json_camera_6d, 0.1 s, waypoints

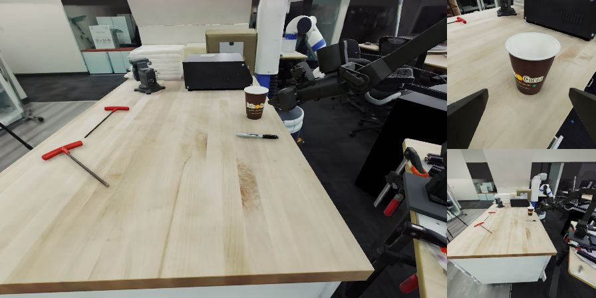R 185 -169 662, -65 -1 76, 70 -41 59, 86. Camera 334, -1 -83 -56
{"arm": {"position": [0.185, -0.169, 0.662], "rotation": [-0.305, -0.914, -0.268, 0.698, -0.406, 0.590], "gripper": 0.086}}

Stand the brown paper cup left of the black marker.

{"arm": {"position": [0.181, -0.163, 0.676], "rotation": [-0.284, -0.915, -0.285, 0.702, -0.402, 0.589], "gripper": 0.086}}
